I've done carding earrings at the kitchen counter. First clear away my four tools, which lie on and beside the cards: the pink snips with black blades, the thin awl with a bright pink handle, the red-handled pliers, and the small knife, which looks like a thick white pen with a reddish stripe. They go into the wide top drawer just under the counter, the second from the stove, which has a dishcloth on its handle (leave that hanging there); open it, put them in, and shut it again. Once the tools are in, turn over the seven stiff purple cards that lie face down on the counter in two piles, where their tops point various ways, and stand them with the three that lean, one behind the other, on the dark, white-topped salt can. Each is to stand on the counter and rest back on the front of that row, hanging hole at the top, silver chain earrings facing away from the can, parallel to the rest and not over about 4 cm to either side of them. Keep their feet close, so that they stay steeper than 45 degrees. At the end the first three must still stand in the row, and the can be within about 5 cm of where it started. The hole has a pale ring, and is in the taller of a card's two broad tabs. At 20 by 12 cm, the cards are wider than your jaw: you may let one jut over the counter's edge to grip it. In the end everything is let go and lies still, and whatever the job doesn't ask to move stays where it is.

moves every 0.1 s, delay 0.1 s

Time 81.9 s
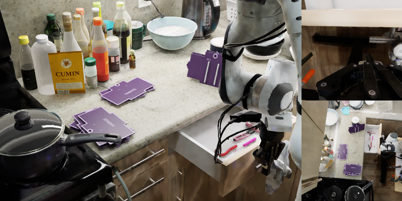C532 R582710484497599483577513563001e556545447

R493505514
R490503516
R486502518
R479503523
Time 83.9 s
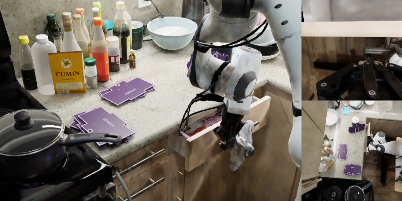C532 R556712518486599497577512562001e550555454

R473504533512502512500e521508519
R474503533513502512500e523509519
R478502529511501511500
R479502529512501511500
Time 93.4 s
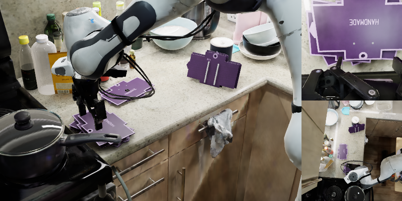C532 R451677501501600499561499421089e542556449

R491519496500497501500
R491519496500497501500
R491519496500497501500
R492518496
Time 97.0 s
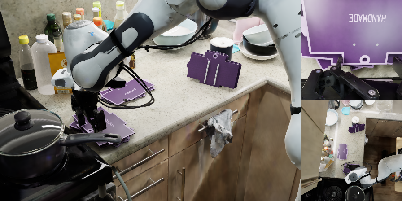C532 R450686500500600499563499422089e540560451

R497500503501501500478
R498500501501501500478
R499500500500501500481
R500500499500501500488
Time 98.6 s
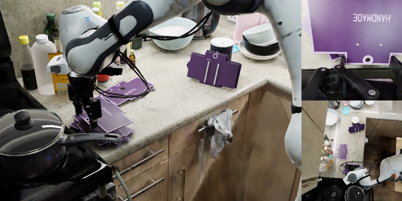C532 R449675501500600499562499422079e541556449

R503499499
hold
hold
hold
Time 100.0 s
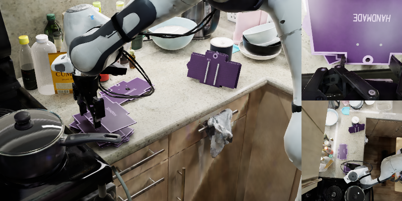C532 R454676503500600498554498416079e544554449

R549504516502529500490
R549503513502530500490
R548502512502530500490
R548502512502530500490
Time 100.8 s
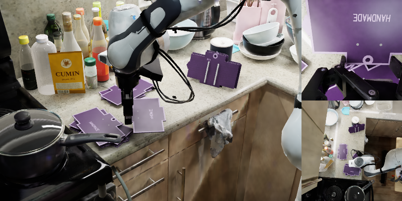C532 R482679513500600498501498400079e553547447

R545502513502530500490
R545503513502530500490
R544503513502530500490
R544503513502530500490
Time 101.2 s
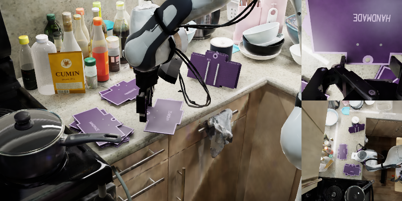C532 R496681518500600498473498404079e557544446

R544502514502530500490
R544502514501530500490
R543502514501530500490
R543502514501530500490
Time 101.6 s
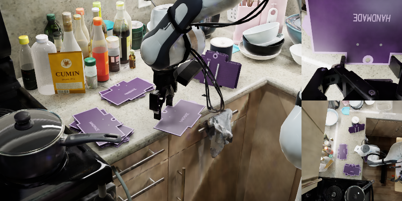C532 R510682522499600498446498416079e560543446

R543503514502530499490
R542503514502530499490
R542503514502530499490
R541503515501530500490
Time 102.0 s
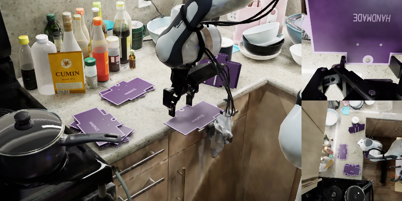C532 R522683526500600499427499432079e563542447

R542503515501530500490
R541503515501529500490
R529502511502521500490
R524502510502519500490
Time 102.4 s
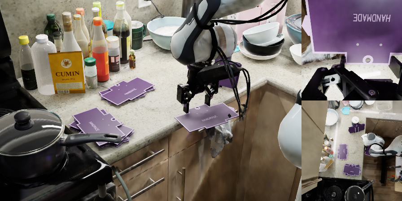C532 R537684531499600499410499457079e566542448

R520502509501518499490
R520502509501517499490
R517502508501514499490
R511502506501532499490
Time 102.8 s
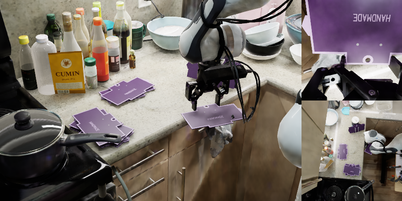C532 R543684533499600499404499470079e567542448

R505503504501551499490
R500503502501566499490
R497503501501572499490
R496503501501574499490
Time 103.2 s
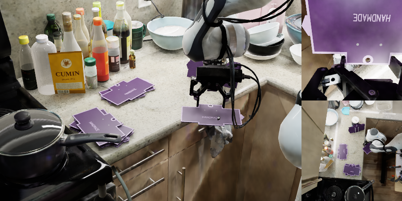C532 R545684534499600499404499527079e565542447

R497503502501576498490
R498503503500576498490
R499503503500576498490
R499504503500576498490
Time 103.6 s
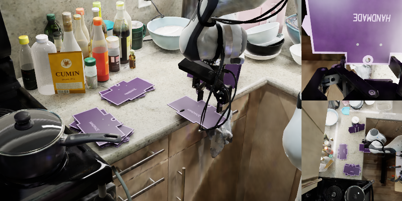C532 R544684534498600500449499586079e561542446

R499505502499577498490
R499505502499577498490
R499505501499577498490
R498509501499554498490
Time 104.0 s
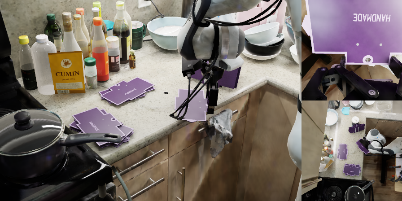C532 R545684534498600501525499597079e557543444

R498512501499531498490
R498513502499515498490
R500513503499508498490
R499513505500504498490
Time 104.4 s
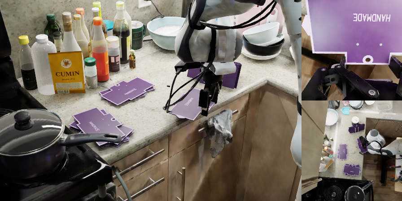C532 R545687533499600500548501587079e554544445

R498513507500503498490
R497512508
R496510509
R495507510
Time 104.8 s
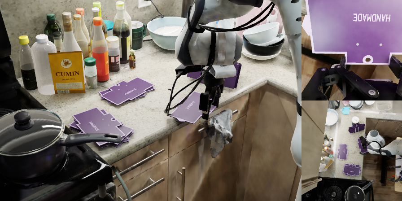C532 R546689532499600499550502587079e553546445

R495505511
R494504510
R494503510
R495504508
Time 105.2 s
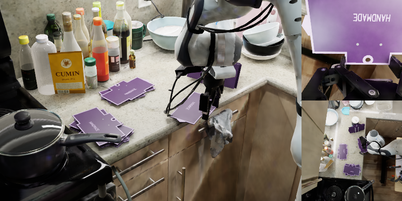C532 R545690533500600499550501587079e552546446

R496503506
R498503503
hold
hold
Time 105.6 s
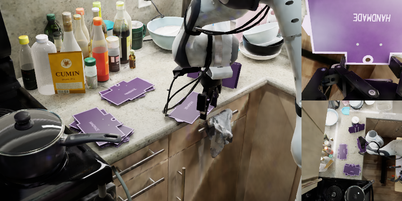C532 R544691535501600500551500586079e551548447

hold
R500498499
R500498499
R500498499
R500498499
R500498499
R500498499
R500498499
R500498499500500500514
R500499499500500500510
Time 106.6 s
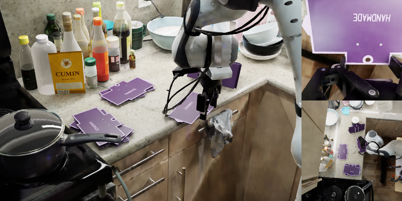C532 R544691535501600500551500586079e551548447

R500499499500500500510
hold
R508491494
R515482489
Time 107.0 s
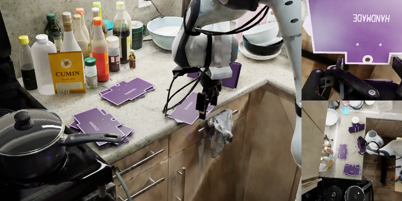C532 R544691535500600500551500586089e552547447

R516483489503497505500
R515485488506495511500
R511490488509493516500
R509494489511492518500
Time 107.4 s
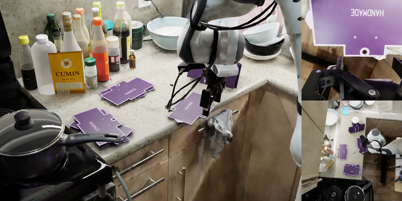C532 R547687534492600505550499587089e557544445

R509495490513492517500
R508495491514492516500
R507495491515492515489
R507496492516492514489
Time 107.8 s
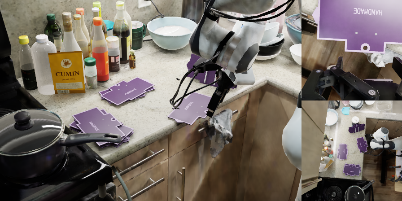C532 R548686533473595518546496589086e565541445

R507496493517493513481
R507496494518493512489
R506497495519493511480
R503497496520493510489
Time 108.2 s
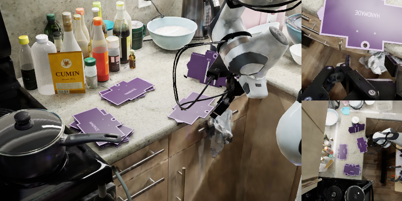C532 R550685532460586532543486589065e572539445

R501497497522493509478
R501497497523493508488
R502497498525492507478
R504497498526492506487
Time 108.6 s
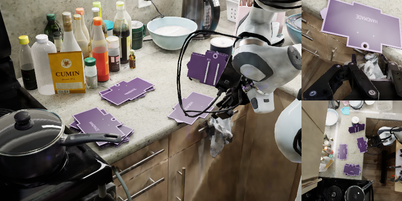C532 R549685531451573547540471587043e575539446

R506498499527493504487
R506499499528493502500
R505502499528492500500
R505505499528492499500
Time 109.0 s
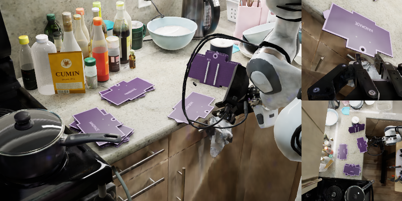C532 R549683531444557560535450579030e578540447

R506507500528492498500
R507509501528492497500
R507510501528492496500
R506511501527491496500
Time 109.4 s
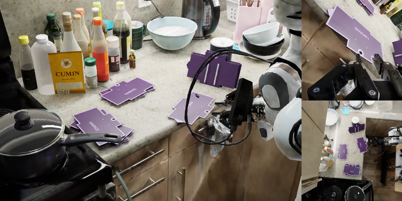C532 R549683531438539568528430566030e580544453

R506511501527491495500
R505512500526490495500
R504512500526488494500
R504513502526487494500
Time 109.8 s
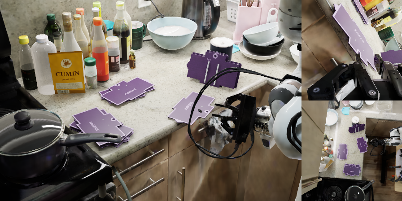C532 R549683531433523570520414548030e582551460

R504513503526487494500
R504514502526486494500
R504515501525486494500
R504515500525485493500
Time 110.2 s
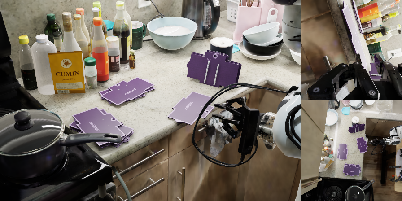C532 R549683531425510565510404527030e585559467

R503515500525485493500
R503515500525484493500
R503514500518488496500
R504513499511492497500
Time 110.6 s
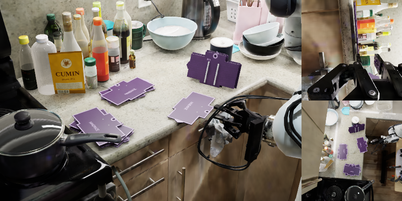C532 R548685532417502555501400506030e587566471

R504511498506496499500
R504509496504497499500
R504507496504498499500
R504507496503498499500
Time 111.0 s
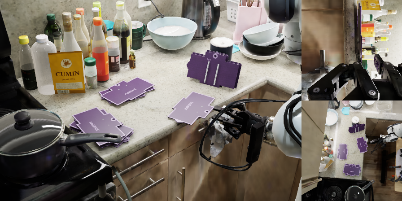C532 R548686532415501553500400502030e587570473

R504506497
R503505498
R502503499
hold
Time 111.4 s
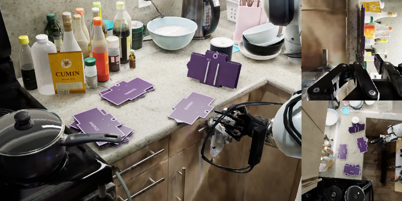C532 R549688531415500552500400500030e588571474

hold
R499498500
R499498500
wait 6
R487498507
R476498513
R477499513
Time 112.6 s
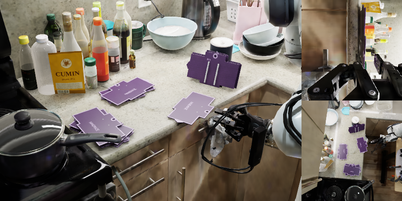C532 R548687532414499552501400499030e587572474

R478502514
R483504514
R490505512498502499500
R495505510498502499500
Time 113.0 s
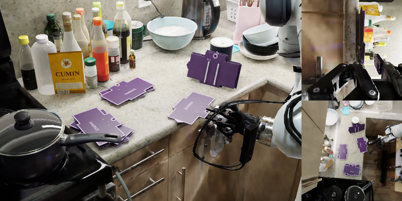C532 R541686534413498550501400498030e585572474

R499505509497503499500
R500506508497503499500
R500506508497503499500
R500506507497503499500
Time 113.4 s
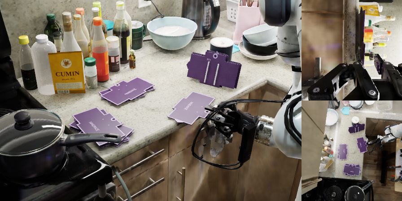C532 R541686534414498550501400498030e585572474

R499504506497502499470
R498503505498501500470
R498501503499501500474
R499500501500500500484
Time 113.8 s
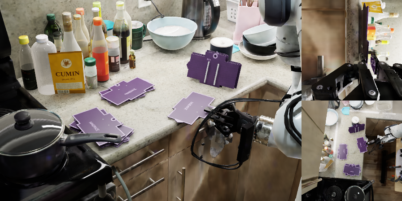C532 R541687536415500552500400500007e585572474

R500500500500500500494
hold
R500479500
R500458500
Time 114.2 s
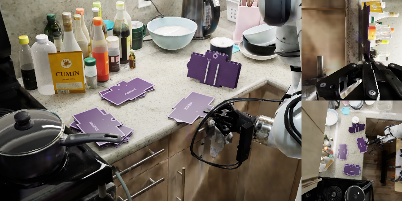C532 R541687536415499552501400500003e585570473

R500459499
R500468495
R500482491
R500492489
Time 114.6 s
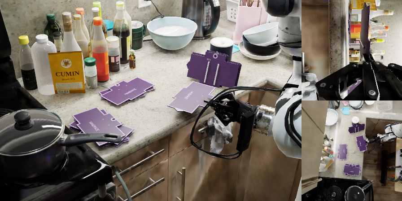C532 R541677539415499553501400499003e585565471

R500498489
R500499490
R500498493
R500497495
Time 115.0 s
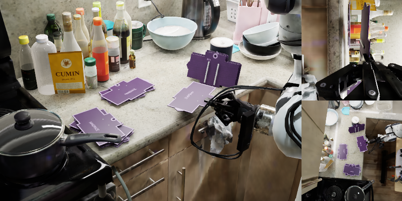C532 R541678537415500553501400501003e585563470

R500496497
R501497499
hold
hold
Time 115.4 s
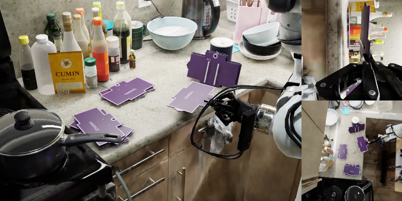C532 R541677536415500552501400500003e585562469

hold
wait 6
R500495502493500503498
R500489503485500506498
R500483505478499508498
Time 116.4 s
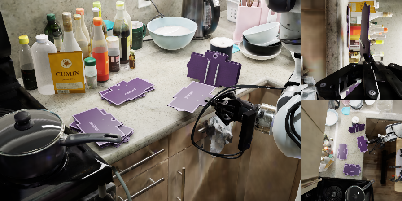C532 R541676536415500552503400504003e585561468

R499478506474499509498
R499474506472498508498
R499473505471498507498
R499473504471498506498
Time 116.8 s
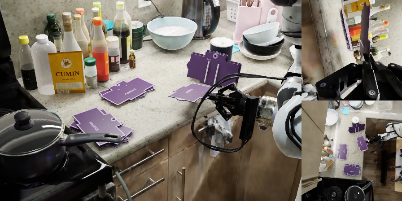C532 R541671538413505549510405528003e584556464

R499474504470497505498
R499474504470497504498
R499475504470497502498
R500475506470497500498
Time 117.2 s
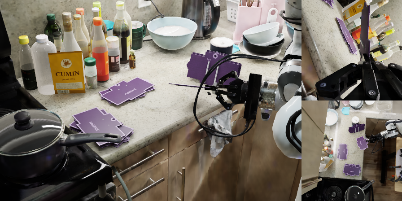C532 R541664539411515543512416554003e584548457

R500474507470497499498
R500475510470498496498
R500476512471498494498
R499478513472499492498
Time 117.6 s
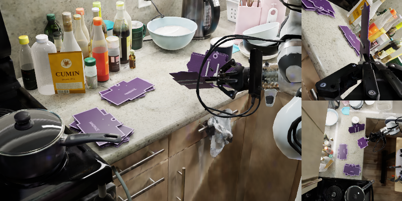C532 R541658540410528533507435575003e583542450

R499479514473500490498
R500481515474501488498
R500483516475502486498
R500484518476504484498
